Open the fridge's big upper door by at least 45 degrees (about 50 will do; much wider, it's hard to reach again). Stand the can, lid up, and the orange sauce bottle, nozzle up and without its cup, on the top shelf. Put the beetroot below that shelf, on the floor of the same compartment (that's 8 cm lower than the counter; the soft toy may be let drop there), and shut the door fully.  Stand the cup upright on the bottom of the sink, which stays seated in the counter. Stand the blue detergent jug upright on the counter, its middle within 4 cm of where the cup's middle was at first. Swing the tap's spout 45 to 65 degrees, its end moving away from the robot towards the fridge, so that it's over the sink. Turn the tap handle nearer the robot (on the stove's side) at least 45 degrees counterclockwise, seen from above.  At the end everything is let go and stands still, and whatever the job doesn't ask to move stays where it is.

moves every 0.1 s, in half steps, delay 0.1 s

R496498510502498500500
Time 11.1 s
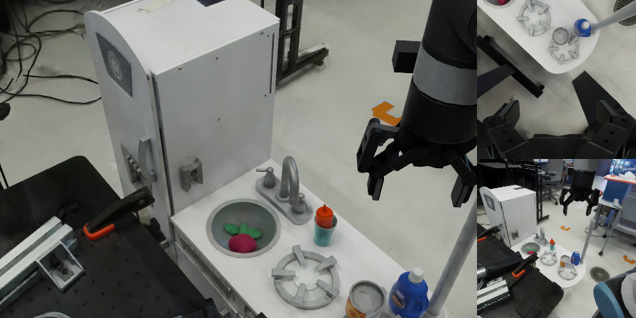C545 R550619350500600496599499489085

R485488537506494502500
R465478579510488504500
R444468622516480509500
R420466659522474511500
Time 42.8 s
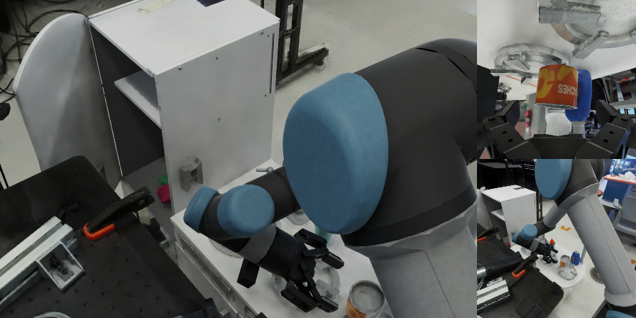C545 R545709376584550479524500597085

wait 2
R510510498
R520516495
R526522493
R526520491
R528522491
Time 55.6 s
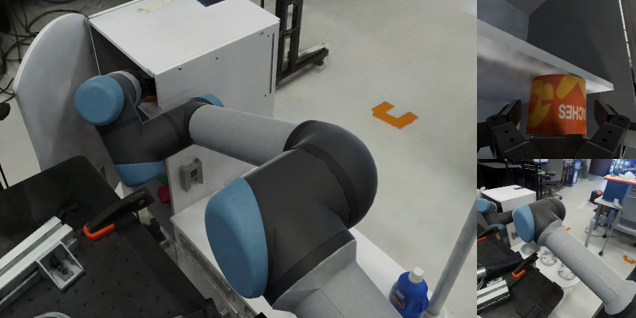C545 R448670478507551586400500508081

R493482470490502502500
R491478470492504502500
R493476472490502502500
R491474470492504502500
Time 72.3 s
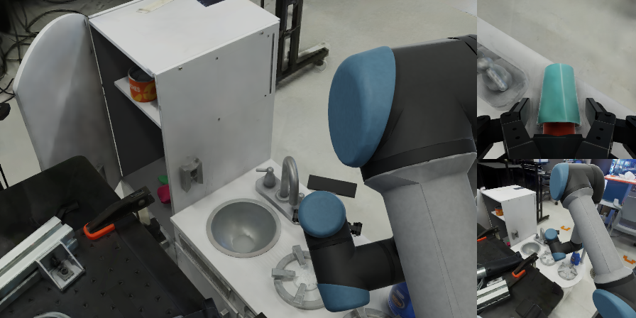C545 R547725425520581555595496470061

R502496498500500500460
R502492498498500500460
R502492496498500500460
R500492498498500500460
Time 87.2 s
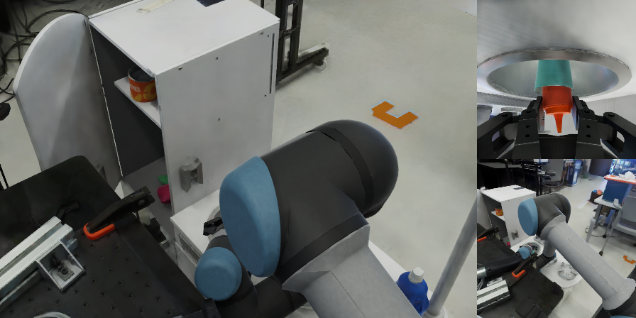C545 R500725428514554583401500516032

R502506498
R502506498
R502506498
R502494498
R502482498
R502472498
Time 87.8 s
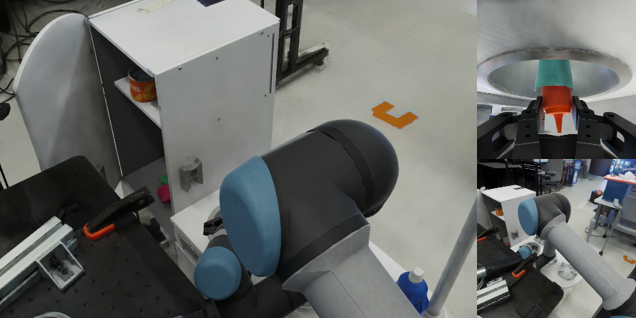C545 R501724428514554583401500516031

R500466500
R500464500
R500462502
R500462500
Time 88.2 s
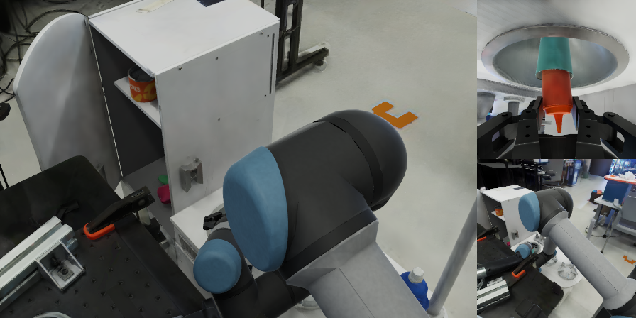C545 R501719428514555583401501516031

R500470502
R500470500
R498468502
R498460502
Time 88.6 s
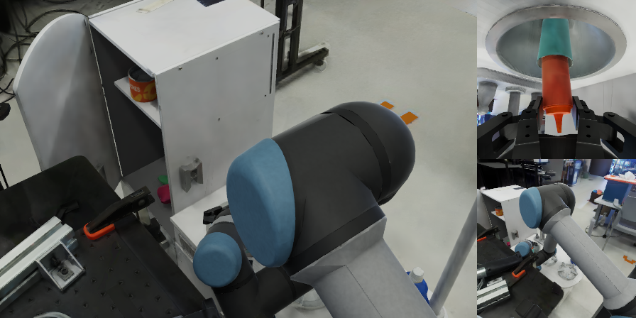C545 R501714428514555582401501516031

R498458502
R500460500
R500460500
R500460500
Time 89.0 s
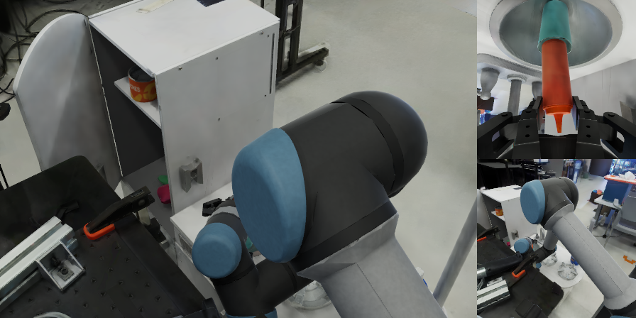C545 R501708428514555582401501516031

R498470500
R498482500
R498492502
R500492502
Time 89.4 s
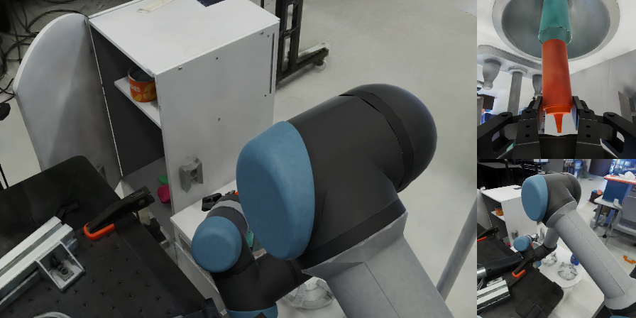C545 R501705428514555582401501516031

R500492502
R500494500
hold
hold
hold
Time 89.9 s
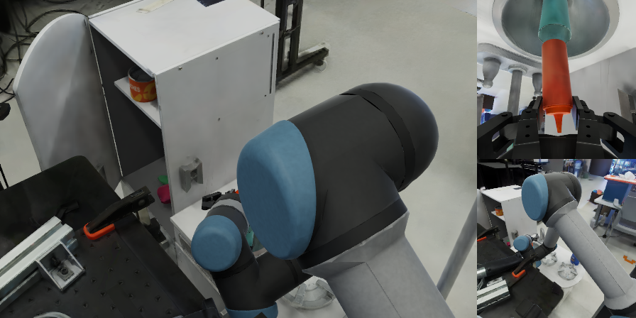C545 R501705428514555583401500516031

hold
R496492500
R488470496496496500490
R476438489490494500490
R467406479484492499490
R463382465482492497490
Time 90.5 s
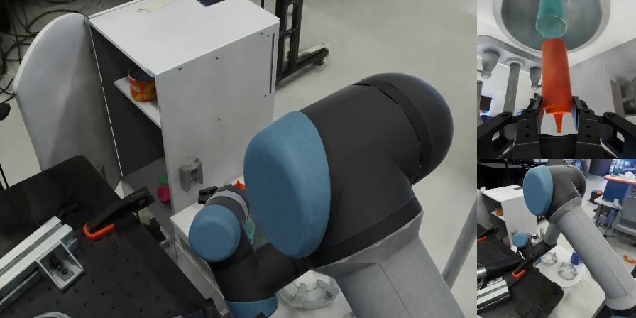C545 R497695426512559580401501514031

R468368447480492497490
R476362431478492497490
R487364415476492497490
R499374406476492495490
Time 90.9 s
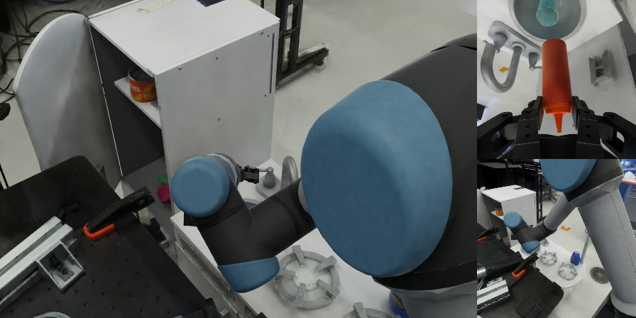C545 R493671415509569572400505508031

R509390404478492495490
R515408410482494497490
R515434426486496498490
R510460450492498498490
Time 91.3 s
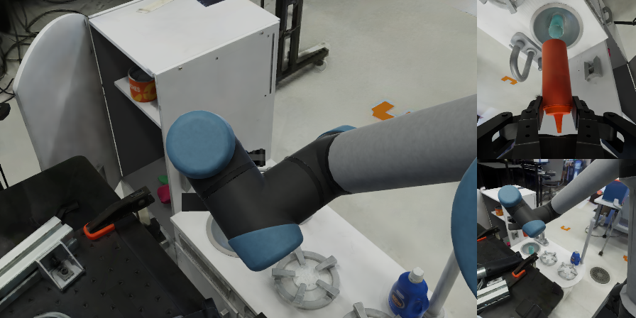C545 R495653399508576564400507504031

R505486476
R500498492
R500504498
hold
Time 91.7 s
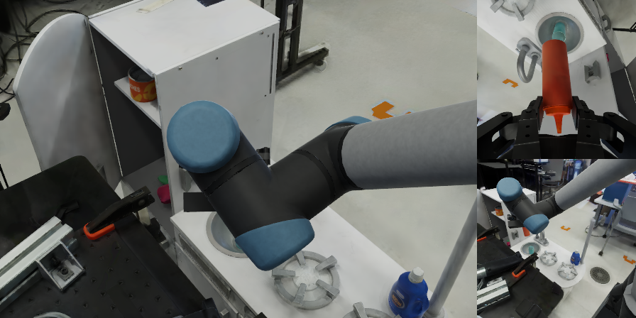C545 R495651397508577563400508503031

hold
R494500506500502500490
R477496525502506502490
R452490550504514504490
R425486573506522506490
R407482587510526506490
R393484594512530508490
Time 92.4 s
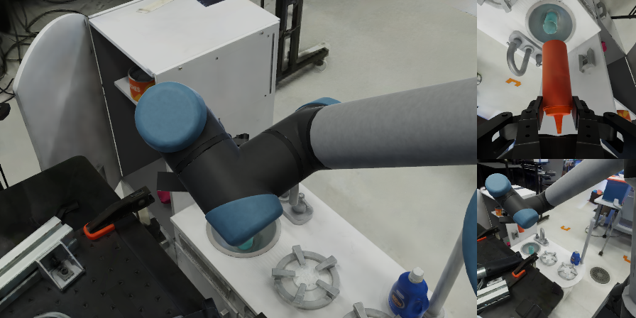C545 R484648408513575565401504515031

R387486594516530509490
R385490588516532511490
R391494576518530509490
R400498565516526509490
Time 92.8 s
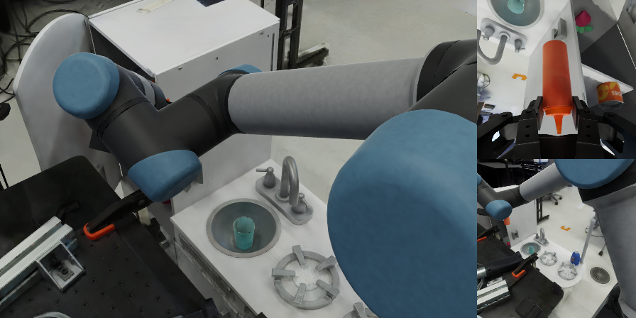C545 R464644424521570569406495534031

R416500551516522509490
R435504536512516506490
R459506521508512504490
R482508509
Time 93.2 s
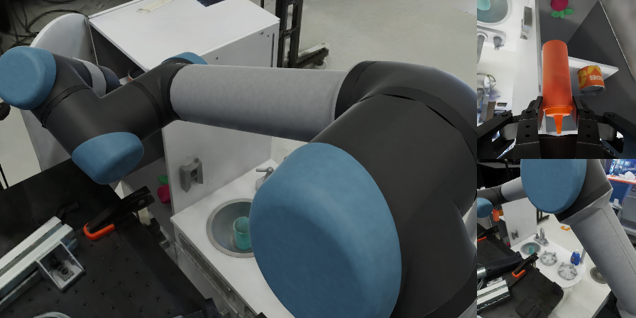C545 R451644431526565572411488543031

R496508502
R498508500
R498508500
R500508500
R500506500
R500506500
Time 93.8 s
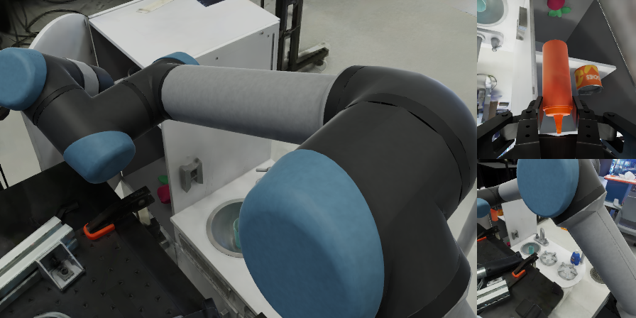C545 R451644431527565571411488544031

hold
hold
hold
hold
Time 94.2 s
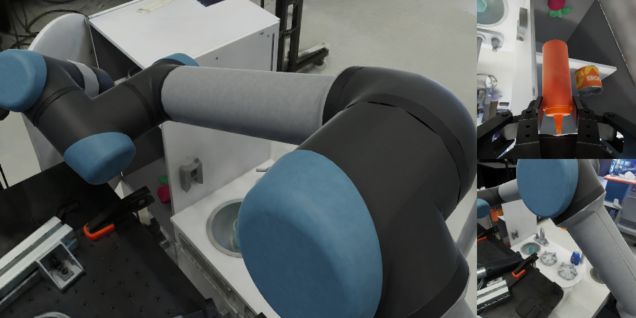C545 R451645431527565571411488544031

R498504512
R495508522502504498490
R493512532504506496490
R493512532504508496490
R493512532504506498490
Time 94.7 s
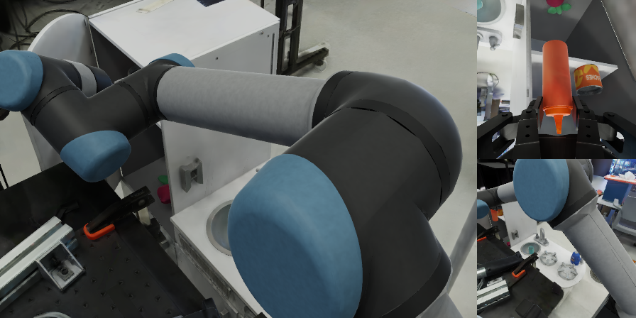C545 R450647435530563572412489547031

R493512530504506498490
R495512530504506498490
R497512532502508496490
R499512532502510498490
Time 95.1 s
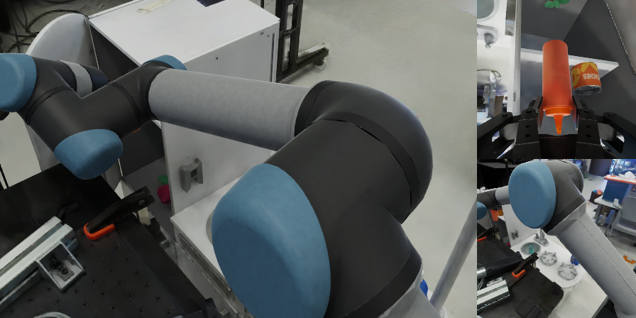C545 R448649440533561572414489550031

R499510534504510498490
R499510532504510498490
R499512534504510498490
R499512532504512498490
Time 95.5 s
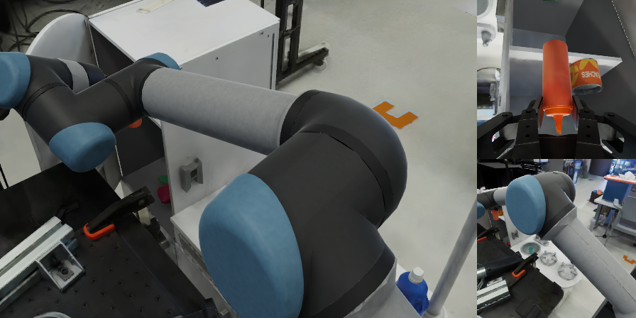C545 R448651446539559571417489555031

R501512532504510498490
R509508530502512498490
R517506529502514498490
R521504529502518498490
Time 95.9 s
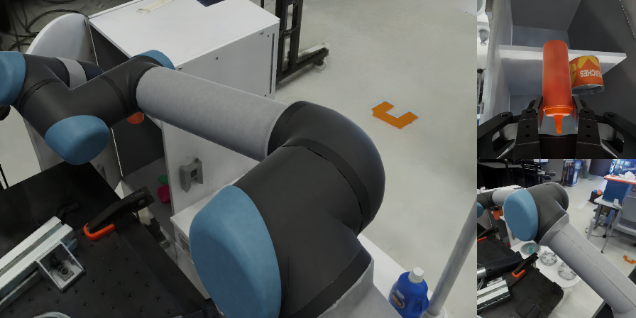C545 R448653451545557569421489560031

R521506529502518498490
R519506525502516498490
R521504523502514498490
R525502523502516498490
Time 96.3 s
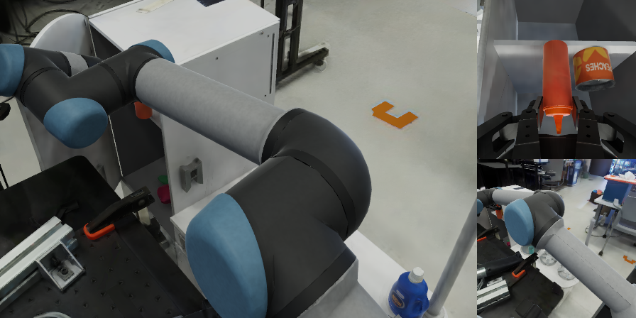C545 R452654455552555565427489568031

R529502525502518500490
R529502523502518500490
R523502519502514500490
R515504515500508500490
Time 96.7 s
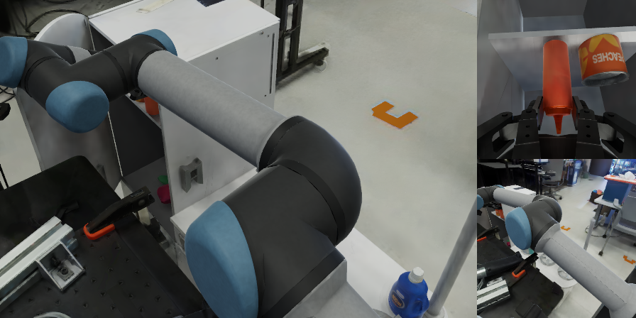C545 R456654459559555560434489575031

R510506510
R508508506
R508506506
R506502504
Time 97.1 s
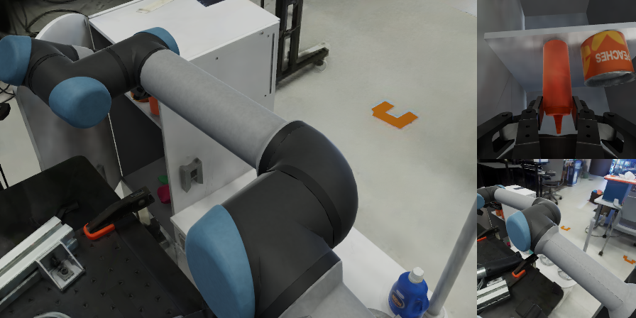C545 R457656460559555559435489575031

R504496504
R504496502500500500520
R504496502500500500520
R504496502500500500520
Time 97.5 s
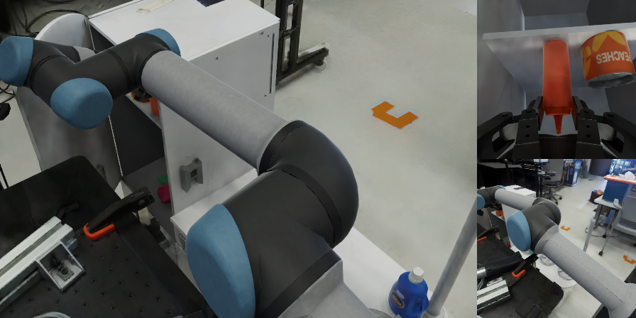C545 R457656460559555559435489575038

R502494502500500500514
R502494500
R500494500
hold
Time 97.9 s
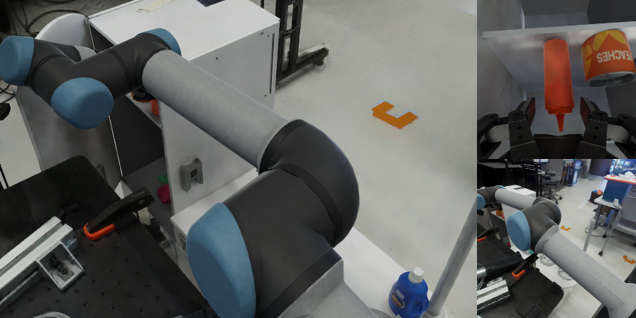C545 R458656460560555559435489575051

hold
hold
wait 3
R492500492500496500500
R483498485500490500500
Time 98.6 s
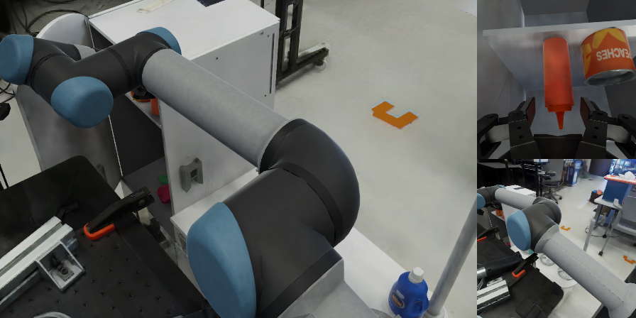C545 R458656460559555559435489575051

R475494479500484502500
R473490477498484502500
R473488477498484502500
R475488479498486502500
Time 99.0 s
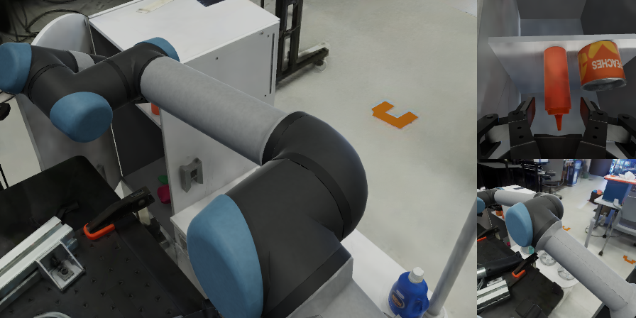C545 R453655457553556564428489569051

R479488477500486502500
R483484471498486502500
R483482467498484502500
R483482467498484502500
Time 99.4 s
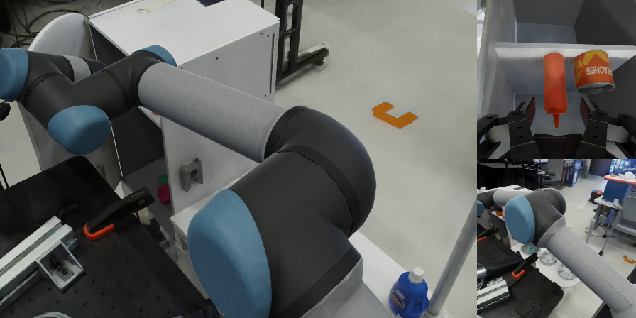C545 R450654452547557568423490562051

R483482469498486504500
R485484471498486502500
R491482470498488504500
R497482468498488502500
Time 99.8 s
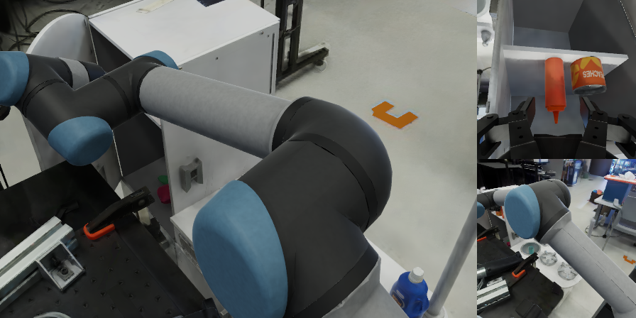C545 R448652448540558571418489556051

R501480466496490504500
R501480468496490502500
R501480468496492502500
R503480468498492502500
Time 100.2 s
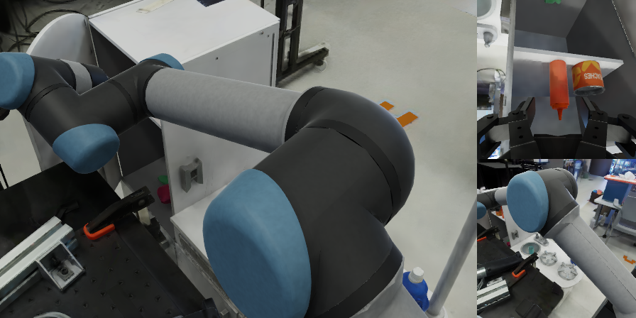C545 R449650442535561571415490551051

R503480466496490504500
R501480468498490504500
R501474474498492502517
R501470478498496502517
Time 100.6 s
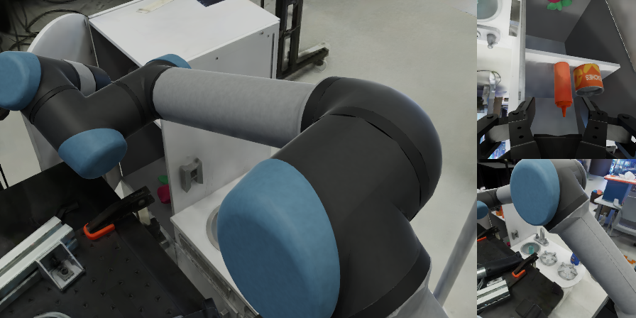C545 R450647437531562572412490547052

R503466480498496502516
R501466480498496502500
R503466480498494502500
R503466480
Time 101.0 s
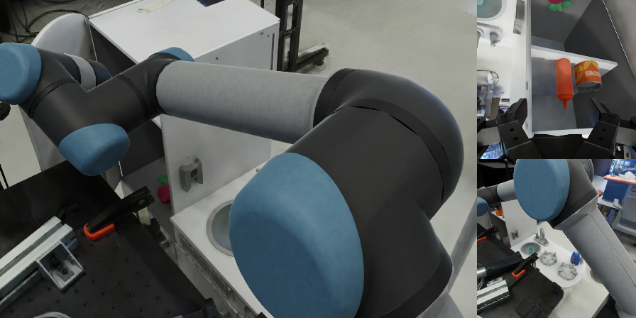C545 R450642434529564572411490545068

R503466480498494502500
R501468482
R500478488
R500490494
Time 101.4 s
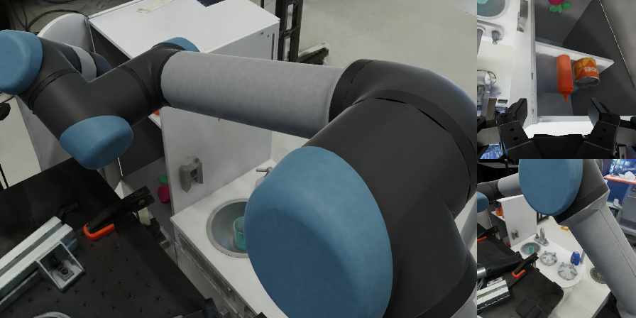C545 R451638431527565572410489543068

R500496496
R498496498
R498494498
R498494498
hold
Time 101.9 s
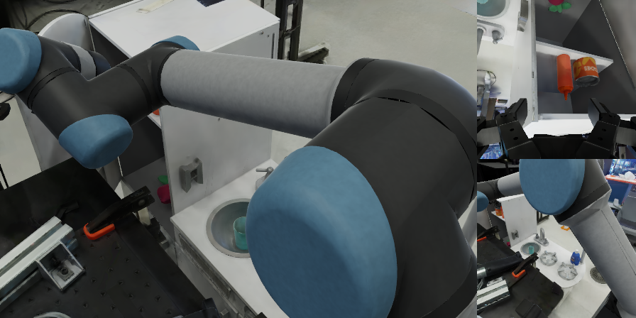C545 R451637431526565572410489543068

hold
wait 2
R512518498494498498500
R544568494480494497500
R587630481464488495500
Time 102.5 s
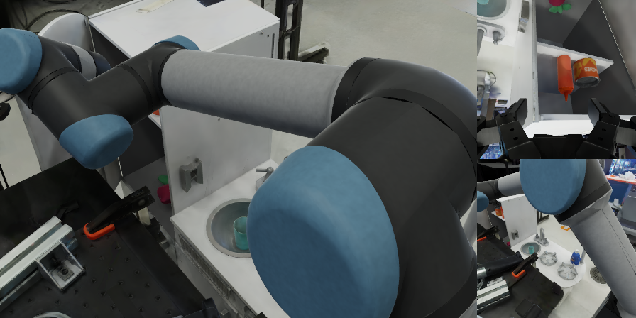C545 R453641431526567569410492542068

R619672462454484496500
R632676443450482496500
R618650434456484500500
R584598447470488501500
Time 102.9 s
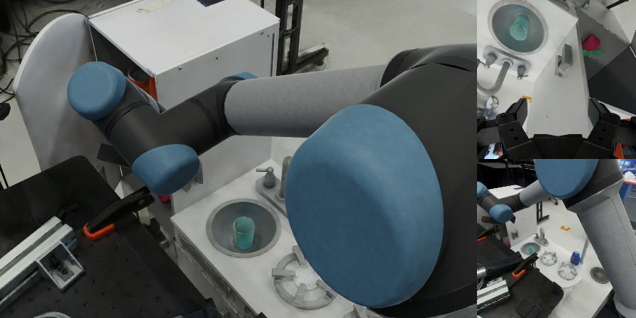C545 R475671421522584549406505533068

R541544473488494502500
R512508496
R500498504
hold
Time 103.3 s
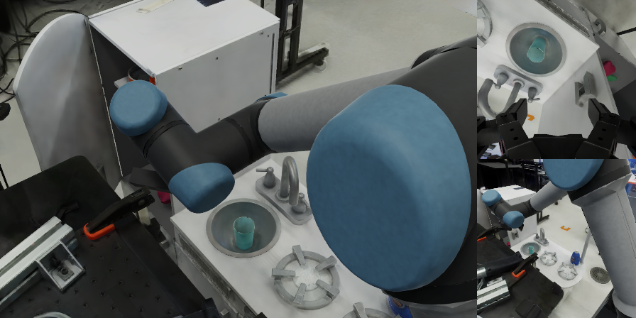C545 R480677418520587545405506530068

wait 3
R514508504498500500500
R548526510496496502500
R596552513494492504500
R636568511492488508500
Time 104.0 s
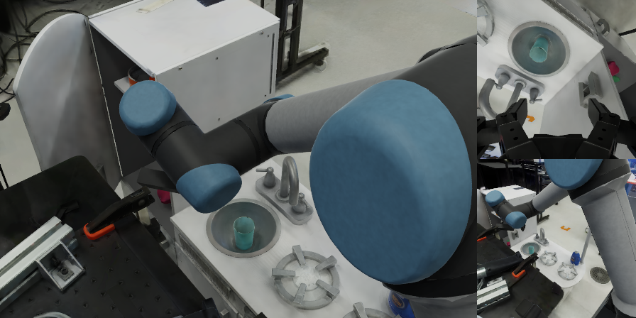C545 R487681419518588544404506528068

R658572502492486508500
R663566488494484508500
R649554477498484508500
R619538472500486506500
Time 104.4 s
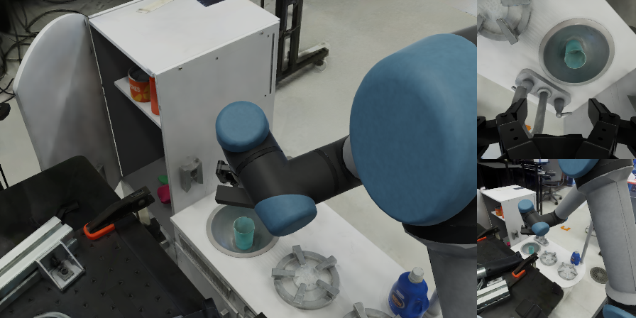C545 R515693418510591541402502518068

R575522479500490504500
R532508487
R508502496
hold
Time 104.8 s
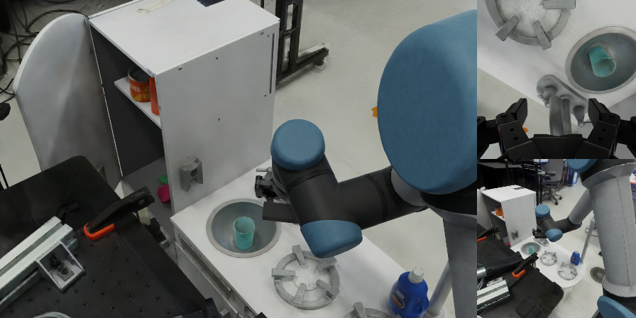C545 R525696416506591542401500514068

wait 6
R500506508
R499514518
R499520526
R497522528
R497522530
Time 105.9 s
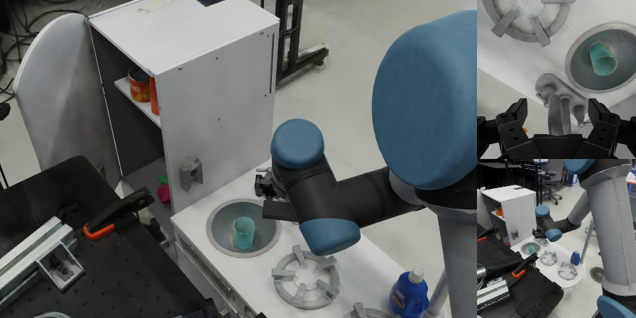C545 R525698419506591542401500514068

R497524530
R499524530
R499518520
R491516518500504500500
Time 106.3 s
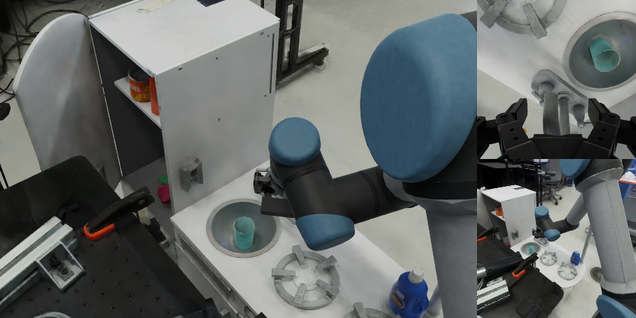C545 R524701424506591542401500514068

R481514517500508500500
R473516521500510500500
R473516519500510500500
R475518517500510500500
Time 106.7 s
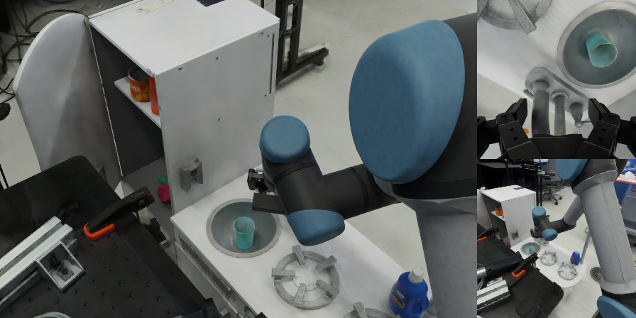C545 R521703427508590542402500519068

R473514515498516500500
R470510511498520500500
R466506509498526500500
R476506505500518498500
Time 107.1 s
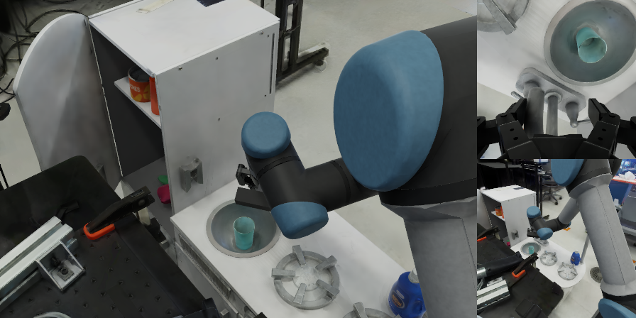C545 R516704429512591540405500530068

R478506509500518498500
R478506511500520498500
R471506517500526500500
R480506511500518500500
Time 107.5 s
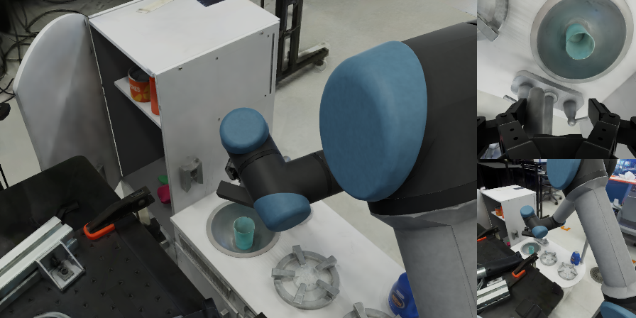C545 R511704431518591538410500543068

R480506513500518500500
R479508515498520500500
R473506521498526500500
R481508515498518500500
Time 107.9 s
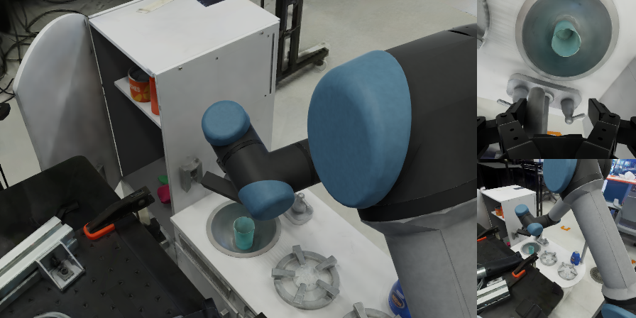C545 R508704434522591535416500554068

R483506517500518498500
R483508519500520498500
R484496509500516498508
R488488492500506500508
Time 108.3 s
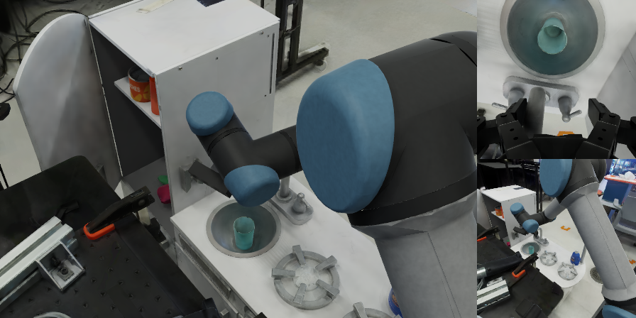C545 R505704437527591533423500564069

R495480478500500500508
R495478478
R495482484
R490480486
